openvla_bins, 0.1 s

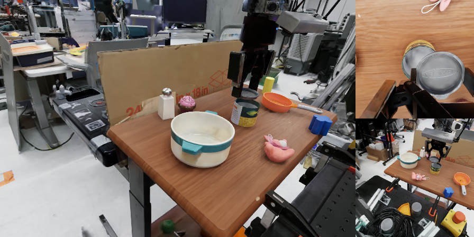R 164 -66 503, -7 88 47, -77 25 -59, 65. Camera 264, 6 -88 -48

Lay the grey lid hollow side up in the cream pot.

120 132 120 128 125 126 72
